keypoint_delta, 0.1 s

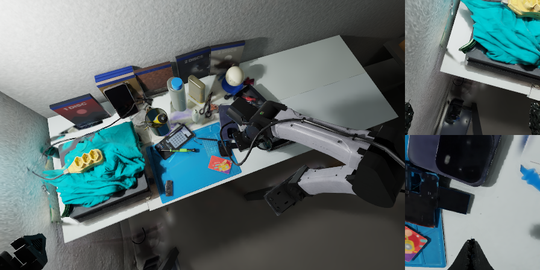R 159 707 211, -2 100 2, 93 1 37, 2. L -370 460 -96, -26 89 38, 81 -1 58, 94. Camera 768, 1 94 33, 100 -1 0

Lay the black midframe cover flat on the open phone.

R500500500504500502496500498 L500500500
